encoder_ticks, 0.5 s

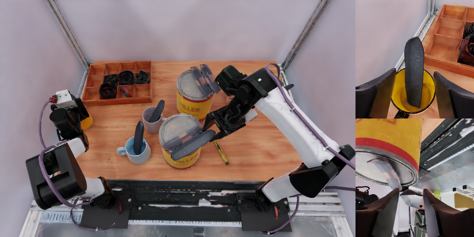R joints 36 88 98 -93 -16 93, 174 -82 255, -7 30 -95, -84 -54 -11, 36. L joints 28 79 25 46 4 5, 357 484 140, 90 40 -16, 40 -92 -7, 59. Camera -118 12 854, 51 2 -86, 2 -100 -2
2458,3046,3167,993,1869,3109,36,2367,2948,2336,2566,2091,2108,59

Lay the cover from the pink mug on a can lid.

2458,3040,3144,1006,1871,3109,0,2371,2986,2349,2597,2099,2108,58
